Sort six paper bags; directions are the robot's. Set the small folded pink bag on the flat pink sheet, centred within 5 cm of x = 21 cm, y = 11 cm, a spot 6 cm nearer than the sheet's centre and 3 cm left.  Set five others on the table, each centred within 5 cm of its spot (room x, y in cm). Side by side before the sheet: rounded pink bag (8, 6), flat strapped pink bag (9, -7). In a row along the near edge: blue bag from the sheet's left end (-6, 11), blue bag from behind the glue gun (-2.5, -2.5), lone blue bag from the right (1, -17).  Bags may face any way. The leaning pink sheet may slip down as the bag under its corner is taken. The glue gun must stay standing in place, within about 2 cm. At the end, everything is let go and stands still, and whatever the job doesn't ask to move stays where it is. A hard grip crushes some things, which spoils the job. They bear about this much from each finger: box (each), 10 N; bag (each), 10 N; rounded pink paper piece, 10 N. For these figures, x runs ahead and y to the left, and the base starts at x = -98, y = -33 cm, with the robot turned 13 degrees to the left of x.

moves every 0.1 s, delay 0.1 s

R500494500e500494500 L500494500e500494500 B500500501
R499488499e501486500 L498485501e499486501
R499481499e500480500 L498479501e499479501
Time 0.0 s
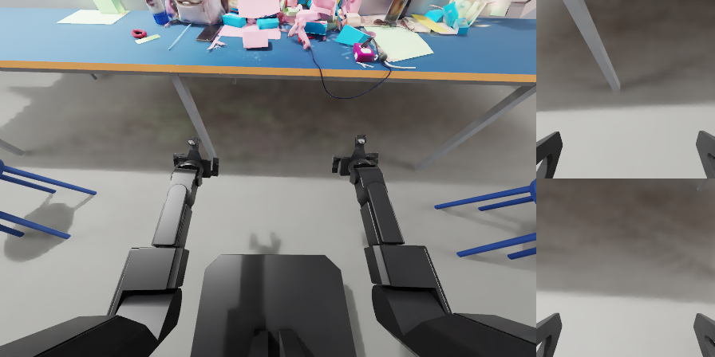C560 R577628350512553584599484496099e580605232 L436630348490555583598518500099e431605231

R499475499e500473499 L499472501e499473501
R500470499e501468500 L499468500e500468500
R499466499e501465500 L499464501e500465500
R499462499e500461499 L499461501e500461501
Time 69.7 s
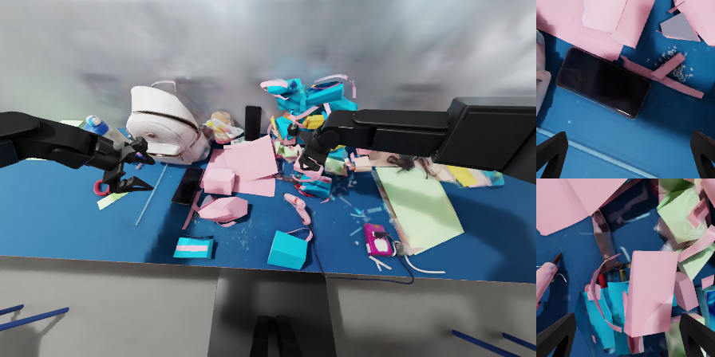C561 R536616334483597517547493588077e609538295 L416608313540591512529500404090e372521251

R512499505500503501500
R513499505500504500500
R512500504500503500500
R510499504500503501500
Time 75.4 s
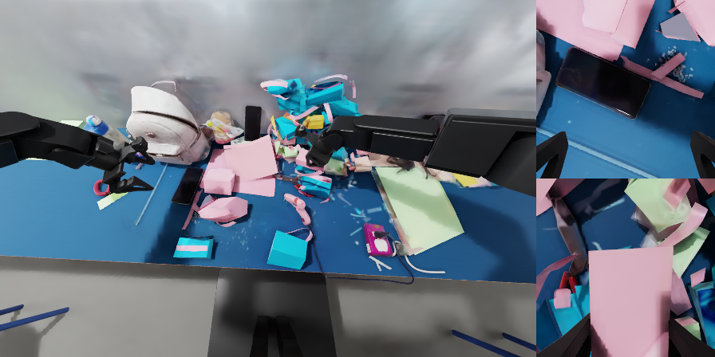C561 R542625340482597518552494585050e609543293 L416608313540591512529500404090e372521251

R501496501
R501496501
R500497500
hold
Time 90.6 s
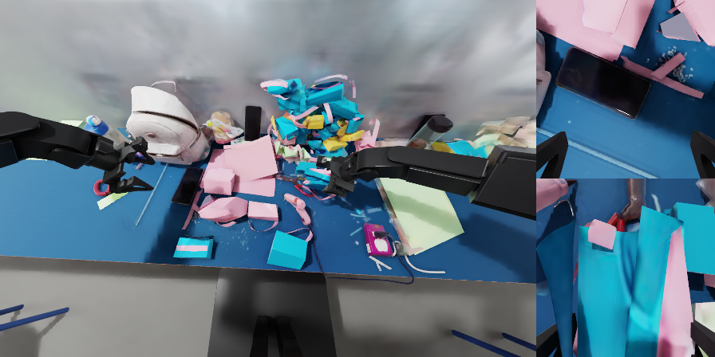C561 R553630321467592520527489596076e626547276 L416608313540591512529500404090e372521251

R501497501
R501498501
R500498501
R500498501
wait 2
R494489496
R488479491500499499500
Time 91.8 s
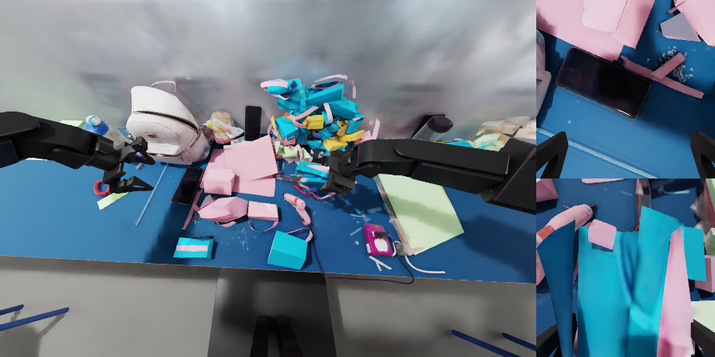C561 R545614315471593521525486596076e627543276 L416608313540591512529500404090e372521251

R461463472501494502500
R462474475501494502500e487511510
R464482474500494501500e484515511
R474490480499496502500
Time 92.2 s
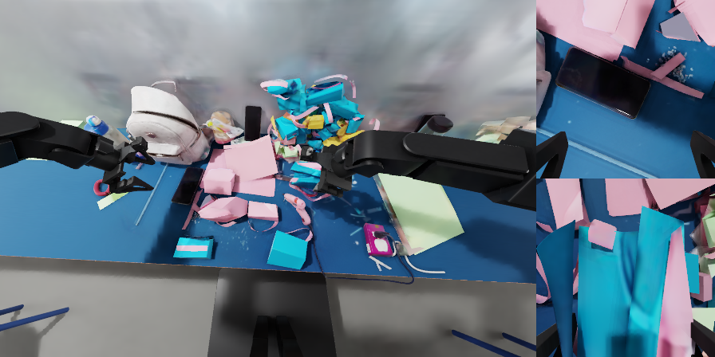C561 R534602307471593523521483596076e624544279 L416608313540591512529500404090e372521251

R474497476499496501500
R472500475499497500500
R461501467498494501500
R472501474498495501500
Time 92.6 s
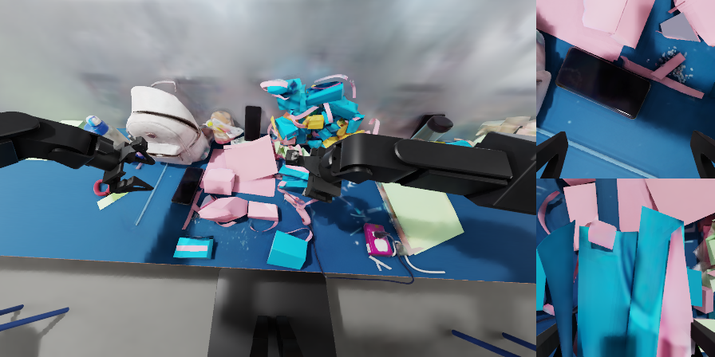C561 R523599300470592523518482597076e617549284 L416608313540591512529500404090e372521252

R474504473498495500500
R475505474499497498500
R463505465497494500500e462514521
R471503471497494501500e470504518
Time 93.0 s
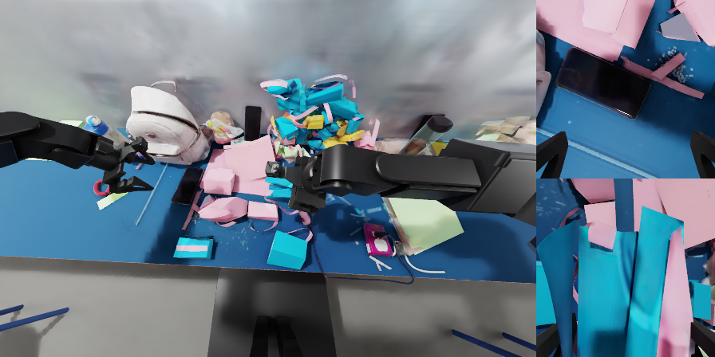C561 R513601291470593521515483597076e607554289 L416608313540591512529500404090e372521252

R478505478500495499500
R477507481501497498500
R467512470498494499500
R474511475498496500500e465505514
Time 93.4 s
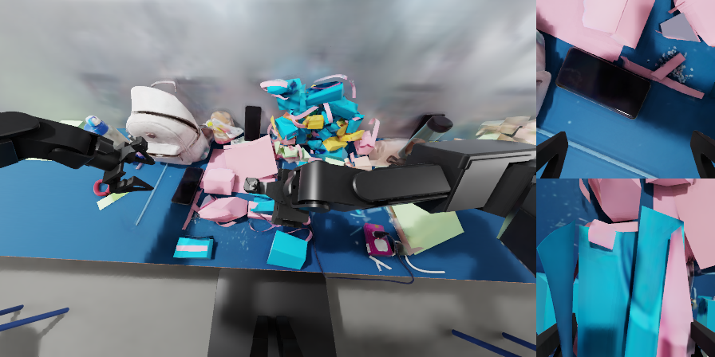C561 R505601286470593523511479597076e596557294 L416608313540591512529500404090e372521252

R482519479498498499500e470502512
R483523484500496497500
R476528481500497498500
R481522484
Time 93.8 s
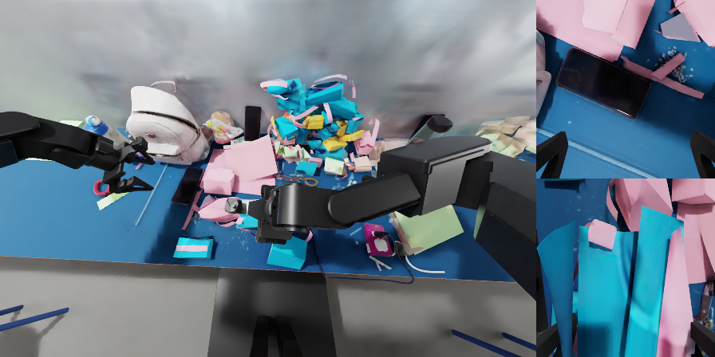C561 R497607281470592523509478597076e585561298 L416608313540591512529500404090e372521252

R487528482497498497500e475508502
R486532487499499498500e473506503
R483536487500497496500
R487525490500498497500
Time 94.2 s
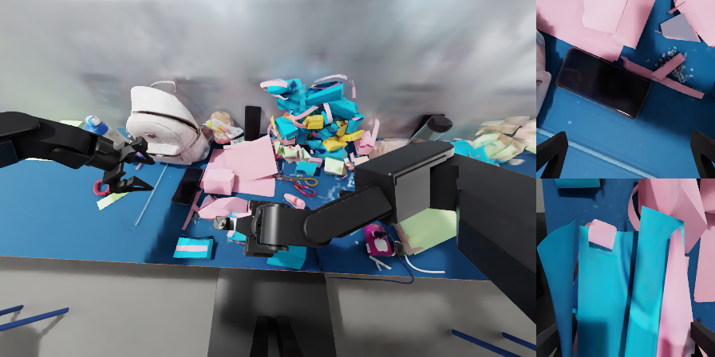C561 R491617275471593521506480598076e576565298 L416608313540591512529500404090e372521252

R489528488
R487533485499499499500
R483538481499498498500
R488527486e480514492
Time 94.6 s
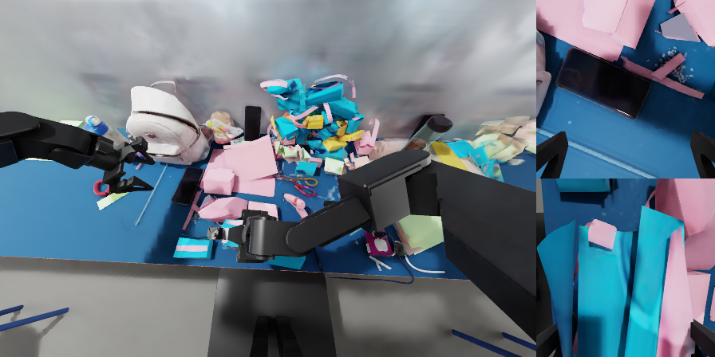C561 R486627272471593521505480598076e569570296 L416608313540591512529500404090e372521252

R493525491
R497526494
R498528492
R497523490
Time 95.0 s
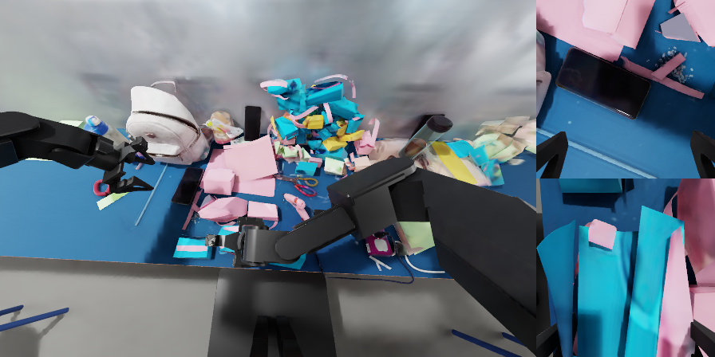C561 R484636271472594521505480598076e566574293 L416608313540591512529500404090e372521252

R496514493
R498513494e499511490
R499513494e501512489
R500515493
